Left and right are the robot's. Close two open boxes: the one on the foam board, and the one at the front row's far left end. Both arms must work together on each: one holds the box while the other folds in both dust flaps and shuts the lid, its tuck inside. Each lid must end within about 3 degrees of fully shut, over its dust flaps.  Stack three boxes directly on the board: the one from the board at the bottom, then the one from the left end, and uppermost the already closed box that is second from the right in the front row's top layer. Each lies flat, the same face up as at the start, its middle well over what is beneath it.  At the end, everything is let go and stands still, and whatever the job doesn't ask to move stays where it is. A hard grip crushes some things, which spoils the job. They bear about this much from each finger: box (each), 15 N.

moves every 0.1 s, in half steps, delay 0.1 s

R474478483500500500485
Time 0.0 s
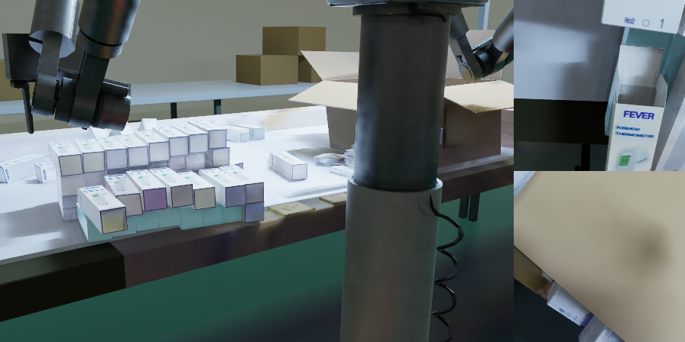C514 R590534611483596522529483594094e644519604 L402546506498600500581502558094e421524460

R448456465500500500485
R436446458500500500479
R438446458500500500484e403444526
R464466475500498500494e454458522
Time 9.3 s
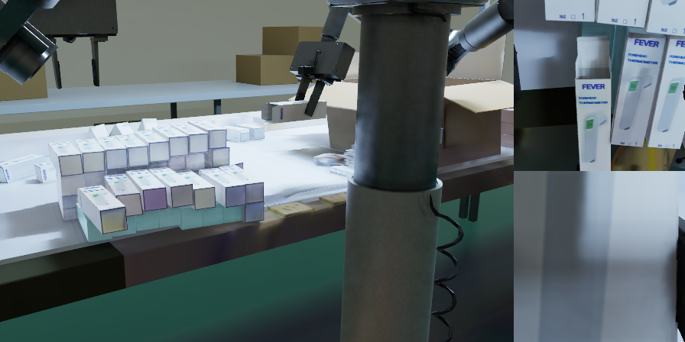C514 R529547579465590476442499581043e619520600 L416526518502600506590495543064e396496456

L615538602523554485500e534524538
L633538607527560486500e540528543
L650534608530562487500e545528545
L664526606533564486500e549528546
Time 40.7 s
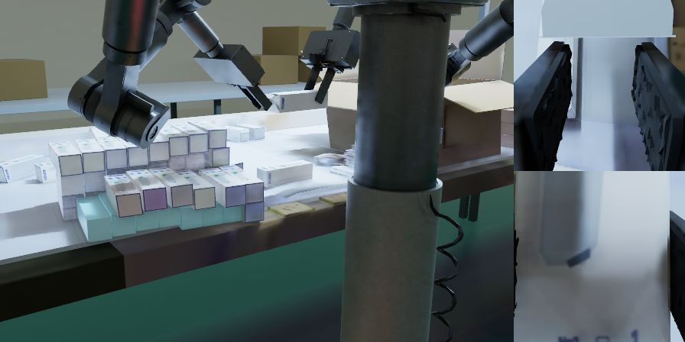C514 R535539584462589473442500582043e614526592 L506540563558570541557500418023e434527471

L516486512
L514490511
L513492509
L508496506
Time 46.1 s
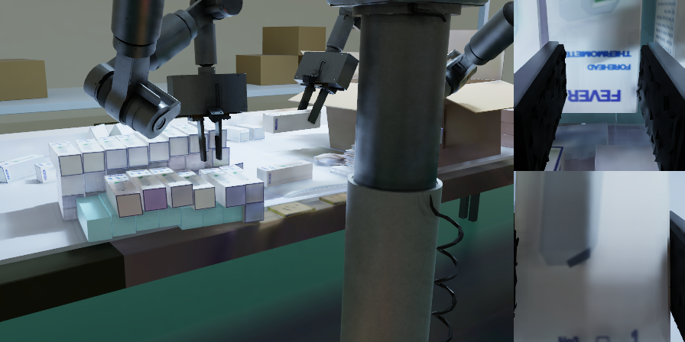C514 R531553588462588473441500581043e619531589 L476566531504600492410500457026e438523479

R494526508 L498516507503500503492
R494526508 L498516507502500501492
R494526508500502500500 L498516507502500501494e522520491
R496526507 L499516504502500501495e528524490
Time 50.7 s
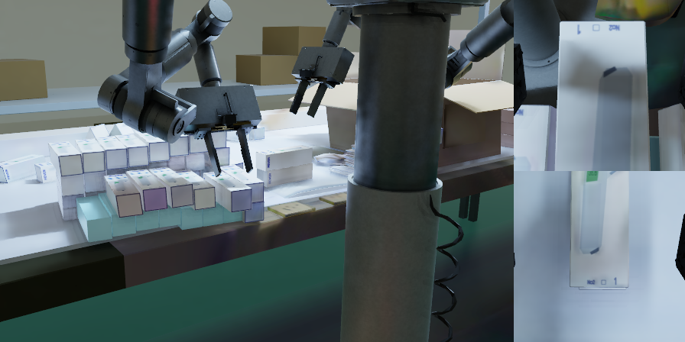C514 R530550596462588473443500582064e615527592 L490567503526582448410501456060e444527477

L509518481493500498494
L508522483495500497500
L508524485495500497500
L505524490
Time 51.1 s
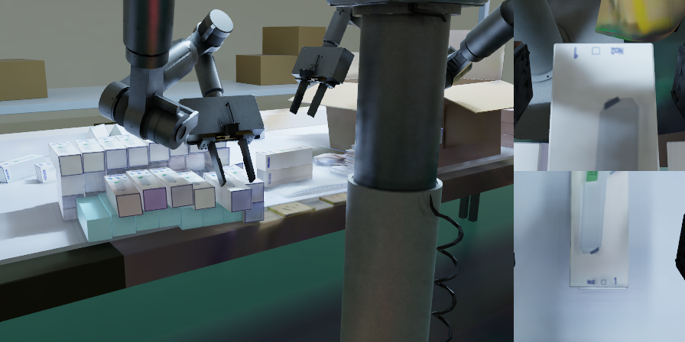C514 R530550596461588473443500582064e615527592 L492571500527579445410501456055e445530475

Re491504492 L503526495
Re491504490 L501528498
L499528498
L499516498500500500480
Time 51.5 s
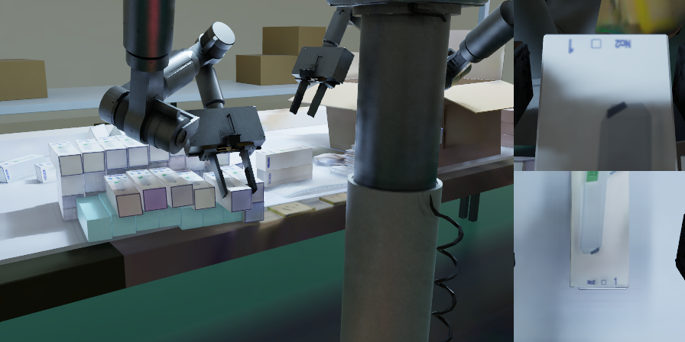C514 R530550596462588473443500582064e614527591 L493576499528578444410501456055e445531473

L500504500500500500480
L500500500499500498492
hold
hold
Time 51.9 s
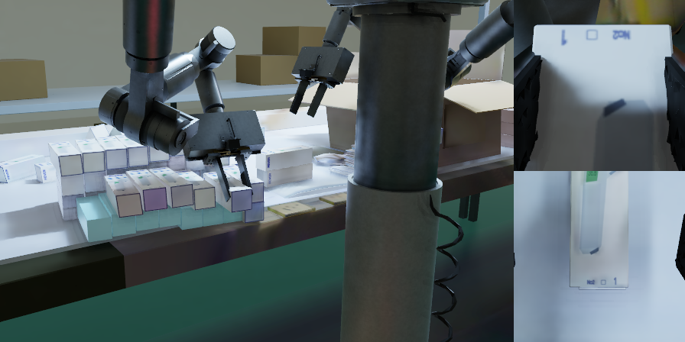C514 R530550596461588473443500582064e614527591 L492578498528578444410501457037e445532473

hold
R506486500 L500476500
R511474501499500502500 L500454500
R519462501497500503500 L504432505500498500500e504486520
R523450501497500503500 L505416511
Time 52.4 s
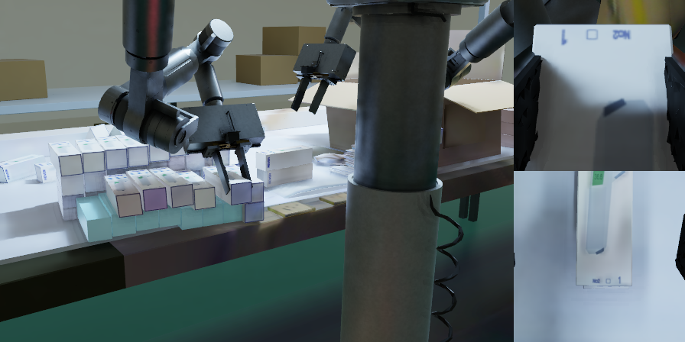C514 R532545595461587471442501582064e614526592 L493570498528577443411500455037e446530475

R524446503497500505500 L521424536502486499500
R524448503 L533440557500474500500
R526450503497502505500 L540446565499470498500e489452541
R526448503497500505500 L540446565502472499500e480448539
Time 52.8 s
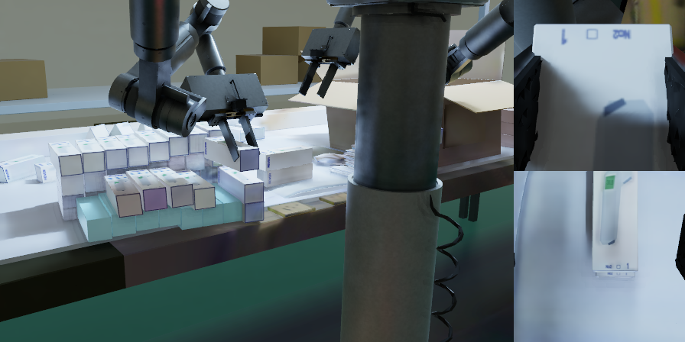C514 R537535596458586470442501582064e614524594 L498557506535577448417500444037e448525481

R526448503497500505500 L534446567502472499500
R524446503 L536446567500470500500
R526448503497500505500 L538446566500470500500
R526448503 L540446565502472499500e491450532
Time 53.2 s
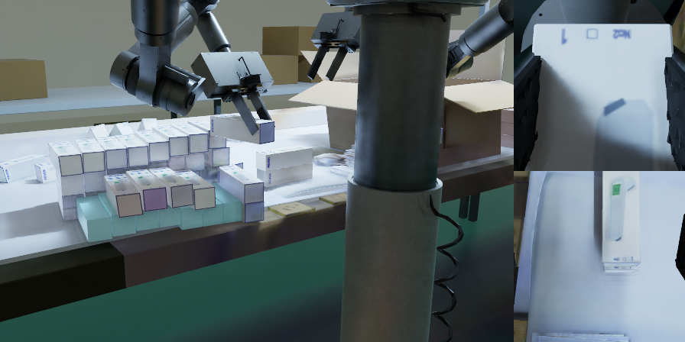C514 R542524596456584468443500582064e614520598 L505546520546578457432500427037e447516489

R526448503497500505500 L540446565502472499500e482446532
R523446501 L536446567500470500500
R523448501497500503500 L536448567500470500500
R523448501497500505500e514470525 L538446566502472499500e496450528
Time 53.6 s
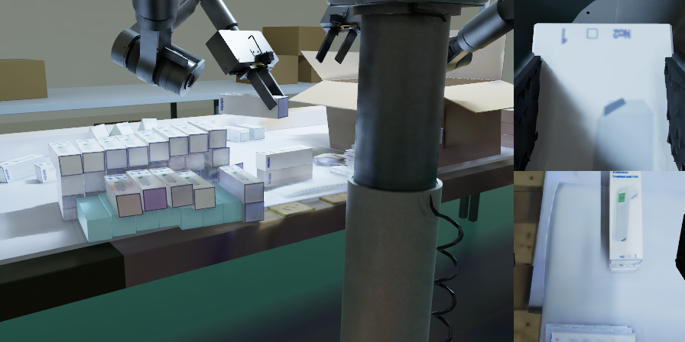C514 R547514597453582467443500582064e614515601 L514535534554578468449500414037e446507495

R515470502e516482520 L522468539502484499500e488462516
R506490505 L503490512
hold
hold
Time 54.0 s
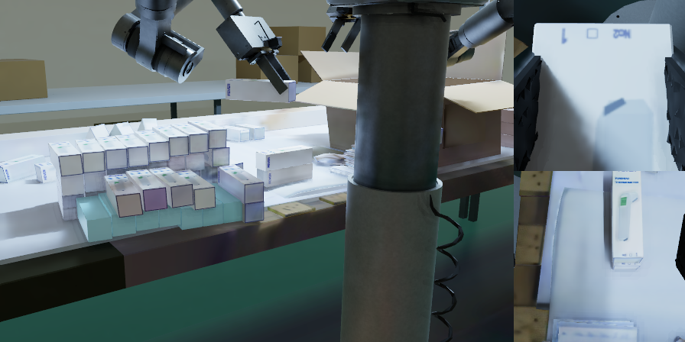C514 R551508597452581466443500582064e616512604 L518529541557578475458501409037e446501498

hold
L504504507498496501500e502500501
L517516528496482501500e505502503
L533534557495466504500e509504502
L541550584495454506500e514504504
L543560604496444507500e518504505
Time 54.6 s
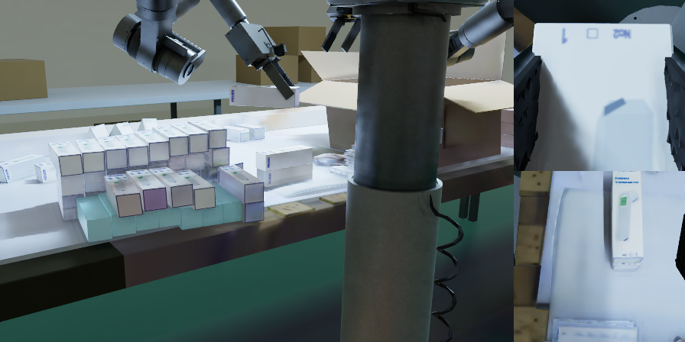C514 R551508597452581466443500582064e616512604 L522534550560578483476498403037e447502498

L539568618498438507500e520506505
L532570624501436504500e520508505
L523568622502438501500e520508503
L515558616506444500500e522506504
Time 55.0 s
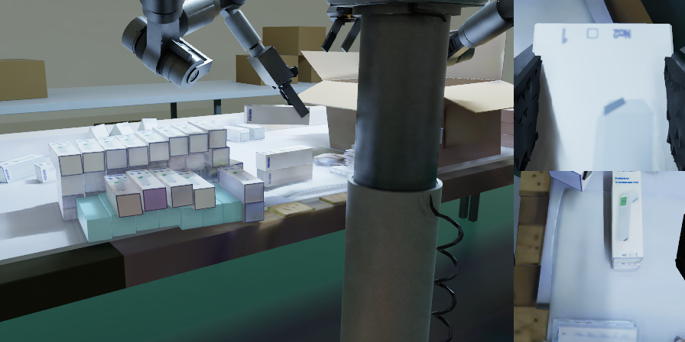C514 R551508597452581466443500582064e616512604 L530548575559580510522496403037e451503499

L510546604508452498500e520504505
L506536584510462497500e518504503
L503524562508474498500e513504502
L502512537506486498500e509502502
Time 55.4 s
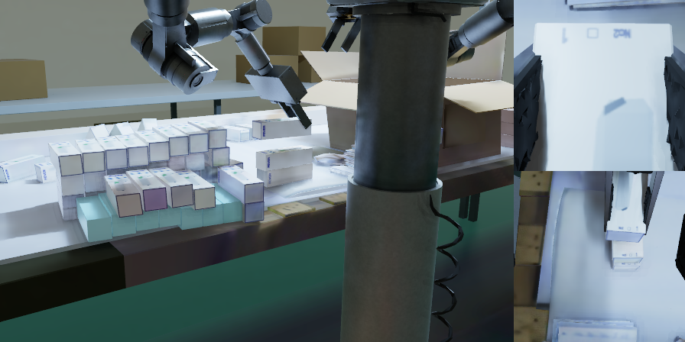C514 R551508597452581466443500582064e616512604 L531557595553578532553499415037e454504500

L502504514502494499500e502500501
hold
hold
hold
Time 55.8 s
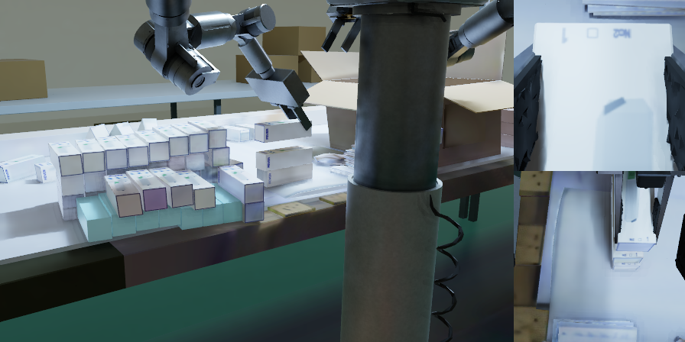C514 R551508597452581466443500582064e616512604 L532558598552578536556500417037e456504500

hold
L500508500
L500518500
L500520500e524528489
L500518500e528532488
L504518499
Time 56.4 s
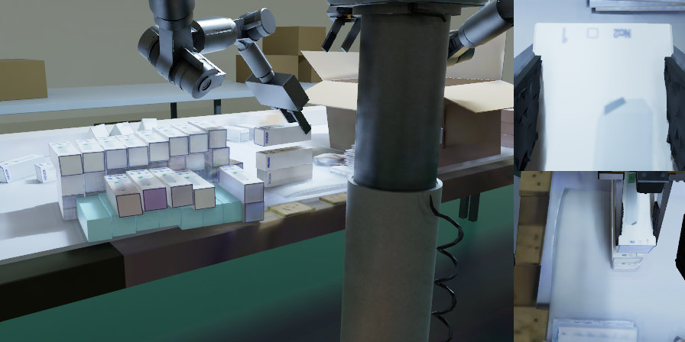C514 R551508597452581466443500582064e616512604 L532561599552578536557501418037e458507499

L502516499
L500516500
L500516500e516518491
L500510500500500500521e515516494
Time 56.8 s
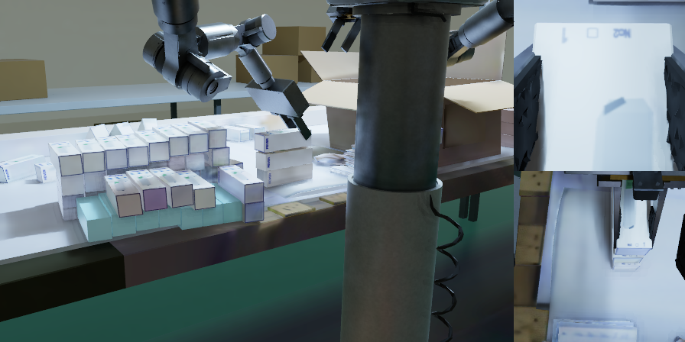C514 R551508597452581466443500582064e616512604 L532565599552578536557500418037e460509498

L504502499499500498521
L500500500500500500507
hold
hold
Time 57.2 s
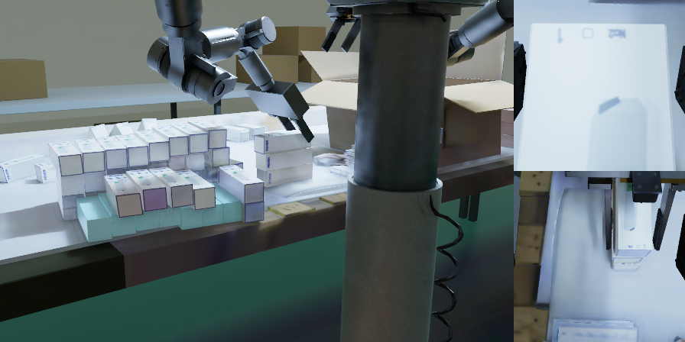C514 R551508597452581466443500582064e616512604 L532566599552577536557500418058e462511497

hold
L500476500
L500452500
L494430493500500500506
L485418486500500500506
L470418475
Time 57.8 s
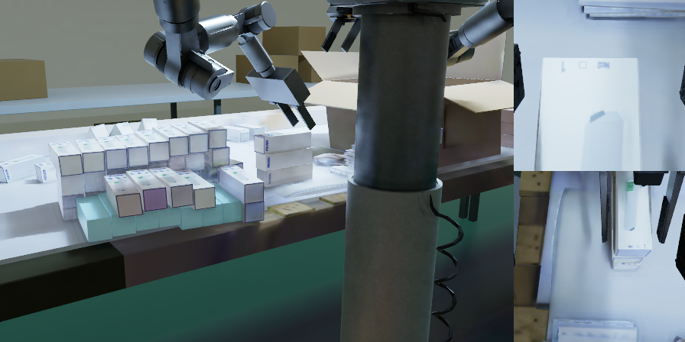C514 R551508597452581466443500582064e616512604 L532555597552578536557500418062e459508498

L461422468
L456426465
L458424464
L475456480
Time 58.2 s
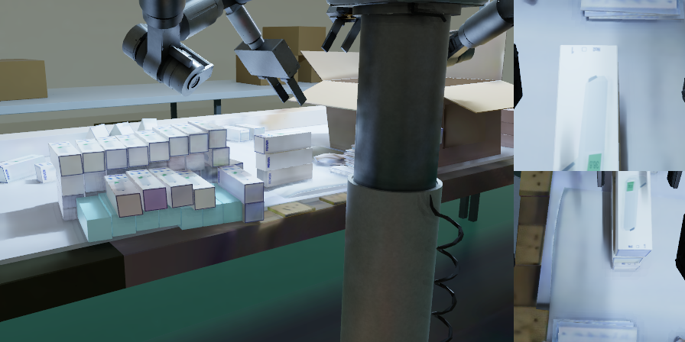C514 R551508597452581466443500582064e616512604 L524539590552578536557500418063e450506497

L492490494
hold
hold
hold
